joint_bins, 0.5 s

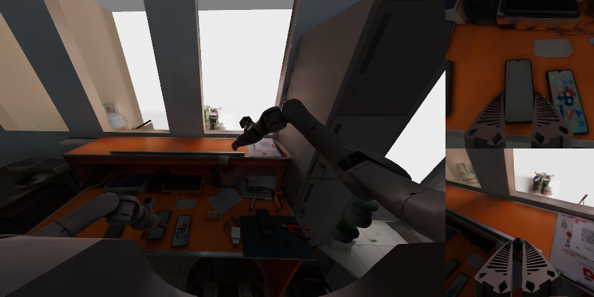R joints -30 -33 -36 -97 89 -71 -38, 463 -48 389, 66 34 -67, 46 -89 0, 24. L joints 96 55 5 -106 -87 56 38, 186 383 26, 37 3 -93, 7 -100 0, 80. Base. Camera -232 24 735, 89 1 -46, 1 -100 0

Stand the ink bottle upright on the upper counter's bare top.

157 149 94 178 112 154 138 36 128 128 128 128 128 128 128 155 128 128 128
